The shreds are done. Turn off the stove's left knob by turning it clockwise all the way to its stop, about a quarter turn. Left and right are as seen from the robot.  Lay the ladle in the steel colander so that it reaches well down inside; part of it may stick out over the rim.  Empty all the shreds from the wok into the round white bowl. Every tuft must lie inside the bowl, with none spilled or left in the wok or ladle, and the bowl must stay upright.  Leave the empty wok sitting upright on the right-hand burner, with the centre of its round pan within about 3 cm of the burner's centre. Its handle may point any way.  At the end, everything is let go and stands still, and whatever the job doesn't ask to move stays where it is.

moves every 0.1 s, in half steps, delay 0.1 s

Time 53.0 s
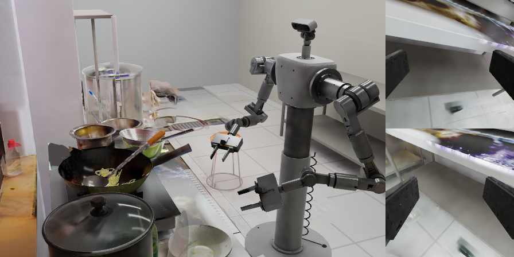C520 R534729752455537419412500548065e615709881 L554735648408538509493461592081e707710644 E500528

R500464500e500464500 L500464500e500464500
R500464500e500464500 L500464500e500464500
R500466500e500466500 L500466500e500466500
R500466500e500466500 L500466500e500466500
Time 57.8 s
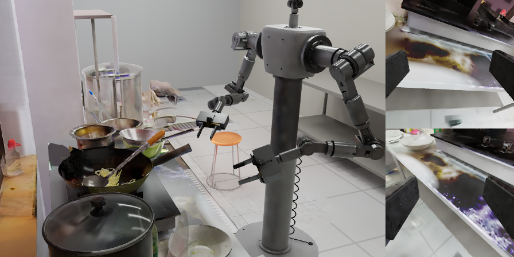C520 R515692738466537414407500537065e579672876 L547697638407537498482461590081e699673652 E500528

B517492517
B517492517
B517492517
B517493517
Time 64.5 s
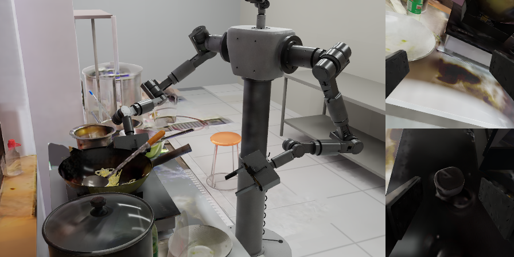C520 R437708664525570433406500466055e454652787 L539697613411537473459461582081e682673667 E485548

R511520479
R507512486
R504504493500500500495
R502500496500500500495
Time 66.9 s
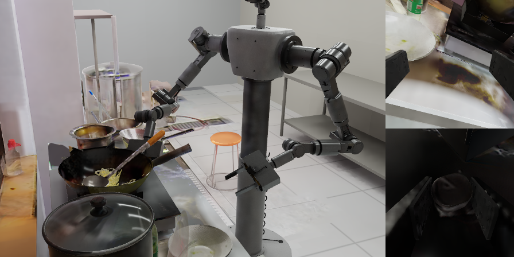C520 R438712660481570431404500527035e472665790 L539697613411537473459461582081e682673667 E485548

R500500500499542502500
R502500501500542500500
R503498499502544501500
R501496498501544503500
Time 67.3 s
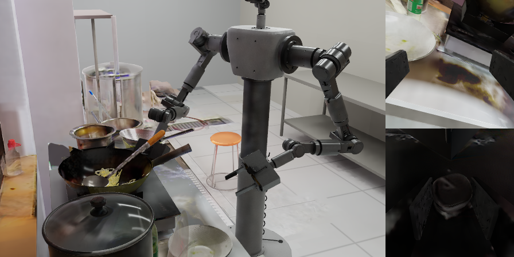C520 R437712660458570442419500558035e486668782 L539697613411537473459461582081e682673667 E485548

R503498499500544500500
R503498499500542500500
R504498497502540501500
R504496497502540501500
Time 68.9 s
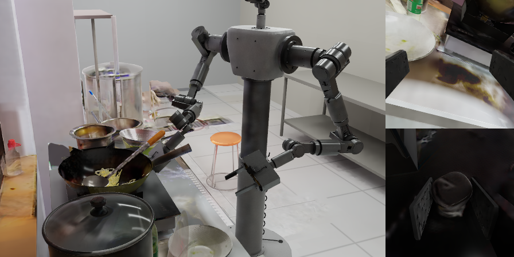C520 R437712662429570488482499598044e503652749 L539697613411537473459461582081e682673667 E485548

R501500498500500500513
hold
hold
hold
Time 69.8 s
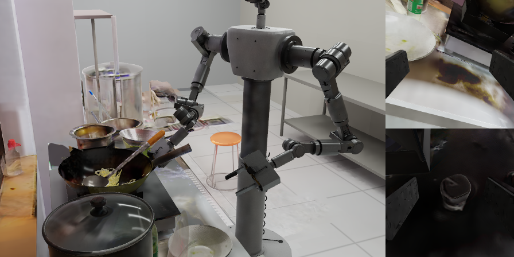C520 R441706662428565476470502595066e505660760 L539697613411537473459461582081e682673667 E485548

R510462574479464503500e454574672
R498458571474470494500
R493458563471478483500
R495444533467492472500
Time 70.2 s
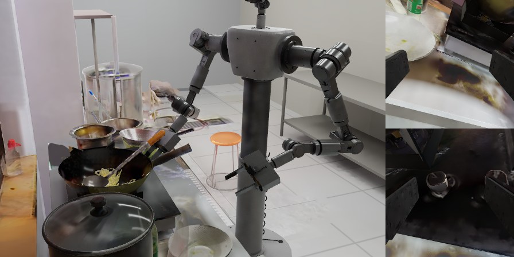C520 R444699674437560451450516585066e500674788 L539697613411537473459461582081e682673667 E485548

R496438512467502463500
R501434498467506459500
R502430492468510457500
R504428487469510460500
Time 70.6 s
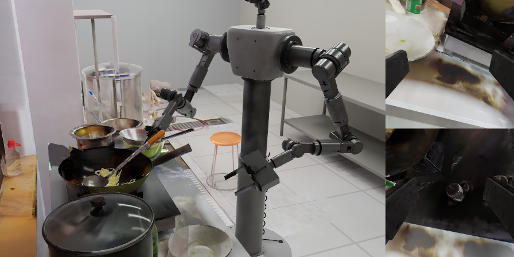C520 R443683678454559434461553575066e494675797 L538697613411537474459461582081e682673666 E485548

R504430487469508460500
R511434474473506464500
R512440462476504472500e520490452
R518450451482502482500e523488449
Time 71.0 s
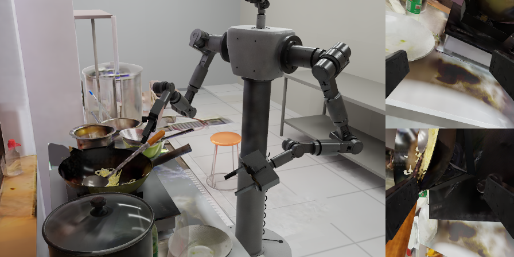C520 R444668674466555424484577562066e495673792 L538697613411537474459461582081e682673666 E485548

R520462450489500490500
R515472461496498496500
R509484473496500498500
R504492487
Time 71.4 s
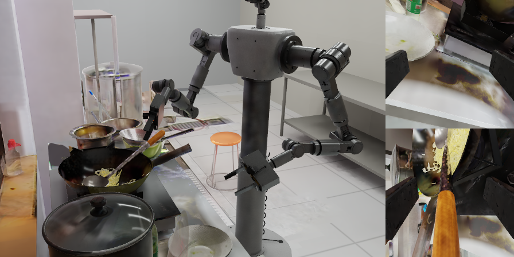C520 R447661665469551420489582556066e497671784 L539697613411537474459461582081e682673666 E485548

hold
hold
hold
R503504495
R505506489
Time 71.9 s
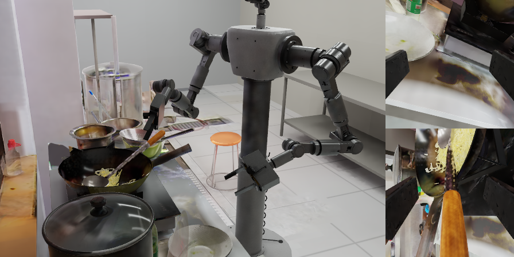C520 R447660664469550419489583555066e498671782 L539697613411537474459461582081e682673666 E485548

R512516479
R517524470 Le505496485
R519526467 Le506496483
R519524467
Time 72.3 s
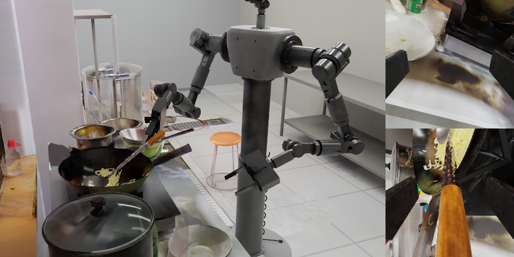C520 R450664659469550419489583555066e501671781 L539697613411537474459460582081e683673665 E485548

R514518476
R510510485
R504504493500498500460
R501500498500498500460
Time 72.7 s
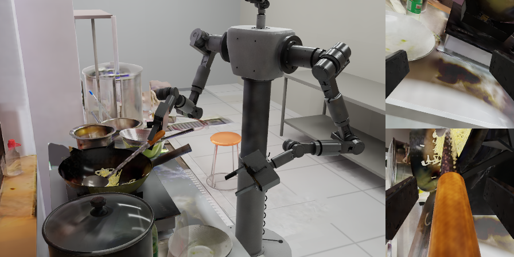C520 R453668654469550419489583555056e503671779 L539697613411537474459461582081e683673665 E485548

R499500502500500500460
R499500502500500500469
R500498500500500500472
R498498499500500500472
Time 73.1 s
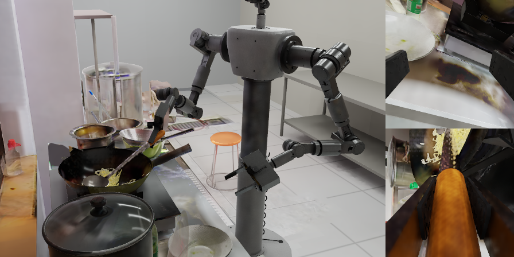C520 R453668654470550419489583555028e503671779 L539697613411537474459460582081e683673664 E485548

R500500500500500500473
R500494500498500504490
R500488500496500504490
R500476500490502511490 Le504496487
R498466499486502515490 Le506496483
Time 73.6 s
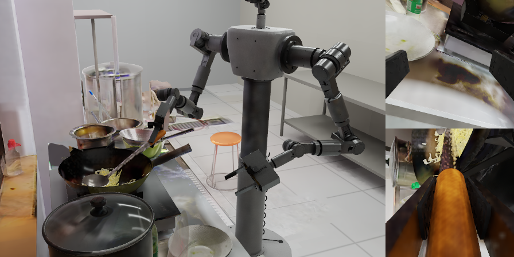C520 R454667654469547418488584553028e504671781 L539697613411537474459460582081e683673664 E485548

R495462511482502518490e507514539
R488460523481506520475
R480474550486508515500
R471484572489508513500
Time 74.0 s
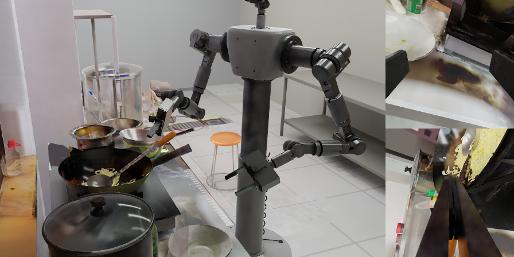C520 R452659656461533414478588543000e507674787 L539697613411537474459461582081e684673663 E485548

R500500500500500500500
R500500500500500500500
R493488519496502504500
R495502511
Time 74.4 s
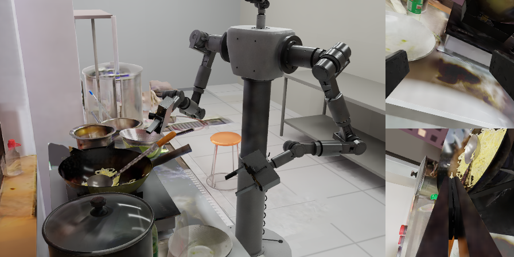C520 R450656662458526413474588539000e507676794 L539697613411537473459460582081e684673663 E485548

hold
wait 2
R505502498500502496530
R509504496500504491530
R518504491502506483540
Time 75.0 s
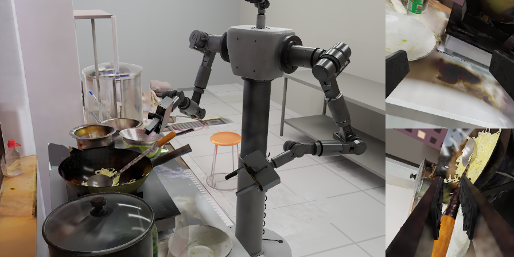C520 R450657663457527414476589540023e509676794 L539697613411537473459460582081e684672663 E485548

R526506488503510477529
R531508482503512472511
R534510481503514468500
R533508483501512471500
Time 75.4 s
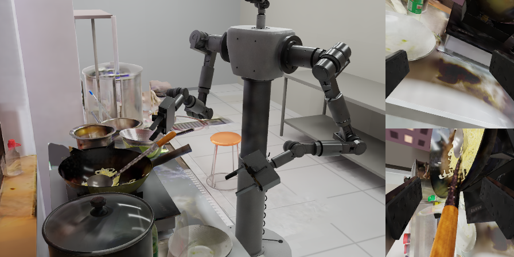C520 R455659660456537418496590543059e519673784 L539697613411537473459460582081e684672663 E485548

R530506484500510473500e512486468
R521504488501508480500e483494485
R512500495502504492500
R505500498
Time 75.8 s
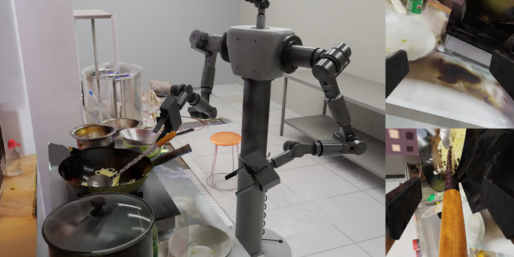C520 R460661658457545422515589543059e523671777 L539697613411537473459460582081e684672663 E485548

Re490500502
Re488500501
hold
hold
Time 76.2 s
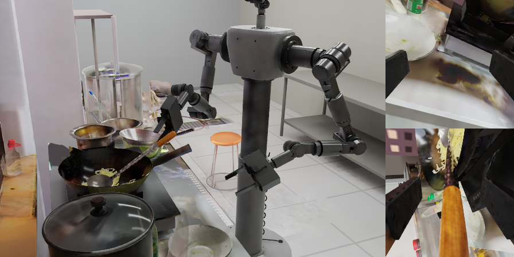C520 R461661658458546422516589543059e522671777 L539697613411537473459460582081e684672663 E485548

hold
R501502494
R502504487
R505510476e473500500
R507516468e467500499
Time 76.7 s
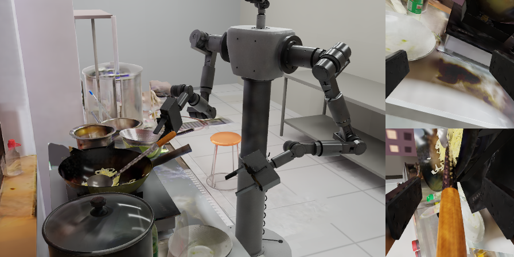C520 R461662657458546422516589544059e522670777 L539697613411537473459460582081e684672663 E485548

R505518467
R508516466499502502500
R504512475e475498496 Le505496485
R504504482e464500500 Le506496483
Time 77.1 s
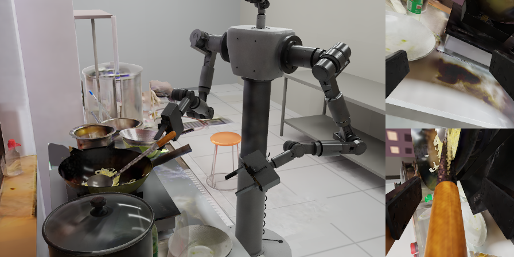C520 R463666649457546422517589543059e519670775 L539697613411537473459460582081e684672662 E485548

R501502494501498503460
R500500500500500500460
R500498500500500500460
R500500500500500500472
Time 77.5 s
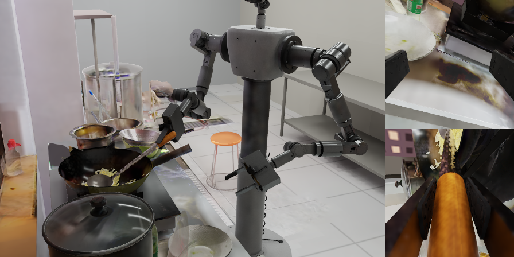C520 R463666647457545422516589542028e515670775 L539697613411537473459461582081e685672661 E485548

R500500500500500500473
R500498500500500500473
R500494500497500501490
R500492500494502504490
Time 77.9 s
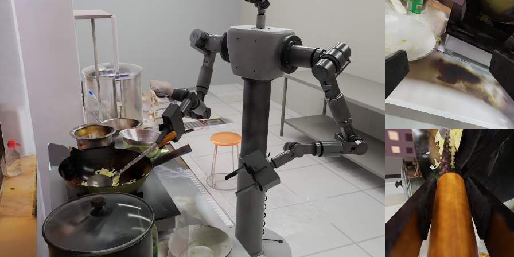C520 R463666647457545422516589542028e515670775 L539697613411537473459460582081e685672661 E485548

R498484499489502508490
R498474499486502511490e484510528
R499466502479504514490e487514536
R496460504475504519490
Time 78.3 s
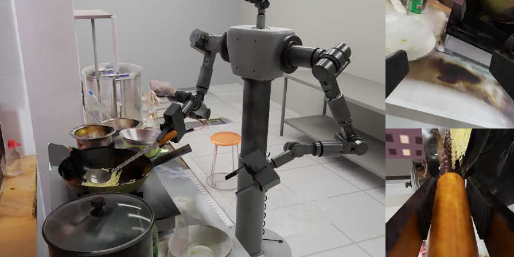C520 R463662647453535419513594533028e515672780 L539697613411537473459460582081e685672660 E485548

R487466522479504516490 Le505496485
R480474539481506515490 Le506496483
R469486563486506511490
R461498581492506507490
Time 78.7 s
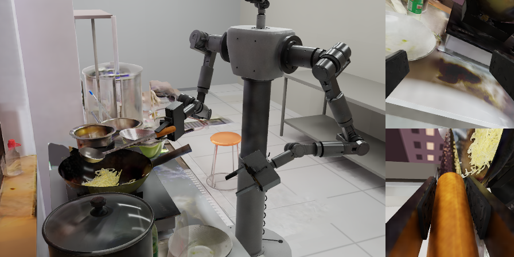C520 R461656651448517417503598518028e517675788 L539697613411538473459461582081e686672659 E485548

R449508602496506504490
R442514616498506504490
R437516621500508504490e489506606
R440516620501508503490e496500606
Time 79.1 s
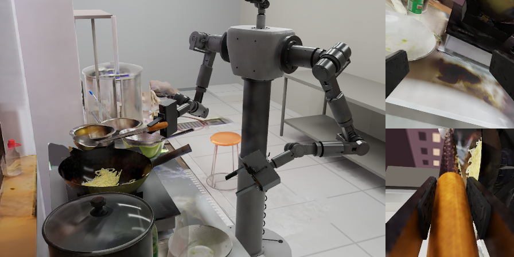C520 R449657675443511419500599513028e513679810 L539697613411537473459461582081e686672658 E485548

R442516621499508502490 Le505496485
R442516621499508502490 Le506494483
R449520624501506503490
R455520625501506503490
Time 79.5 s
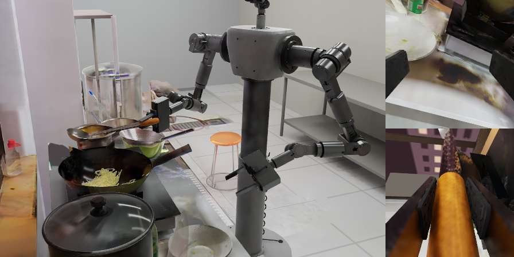C520 R438660698438510422500599512028e511678831 L539697613411537473459461582081e686671657 E485548

R470522626502506501490e532466610
R481524627502506501490e549460607
R492528631500508500490 L493496501504500500500
R501528632502508501490 L484492501509500500500
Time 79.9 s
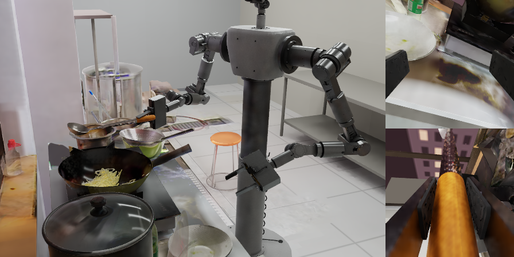C520 R430665728434509425500599512028e518669858 L539697613411538473459460582081e686671655 E485548

R505530632503506499490 L469482500517500502500e478498442
R507530633502506501490 L456476498523500503500e467496423
R508532632502506501490 L439466496530502502500
R510532631501506498490 L427458499541502503500
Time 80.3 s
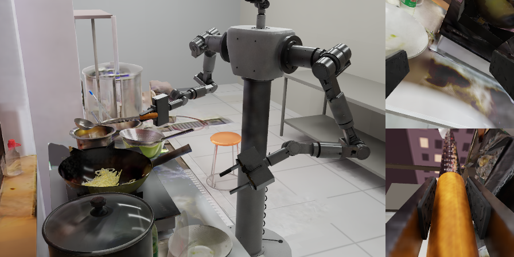C520 R431671757430509429500599512028e531655878 L531694613411541480459447574081e679671644 E485548

R524530622501506498490 L414450497546502503500
R537530613 L407446498548500502500
R558532603503504499490 L405444497550500503500
R577534592 L406444495549502505500
